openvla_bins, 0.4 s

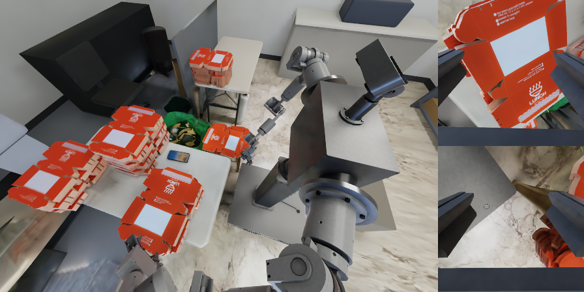R 240 133 1386, -7 42 91, -58 -76 30, 64. L -271 379 559, -30 24 92, -67 -74 -3, 74. Camera 1051, 0 -53 -85

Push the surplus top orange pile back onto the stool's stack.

123 122 137 128 128 128 226 128 128 128 128 128 128 255
